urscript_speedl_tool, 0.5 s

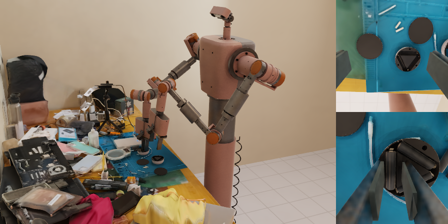R -126 841 1732, -6 100 -6, -70 0 72, 17. L -62 737 1572, -14 99 4, -46 -10 88, 78. Camera 881, 0 34 94, 100 0 0

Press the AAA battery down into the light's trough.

speedl(in_tool([-0.001, -0.006, -0.006, 0.41, -0.16, 0.01]), a=5) # right
rq_move(255) # right
speedl(in_tool([0.000, 0.000, 0.000, 0.00, 0.00, 0.00]), a=5) # left
rq_move(0) # left
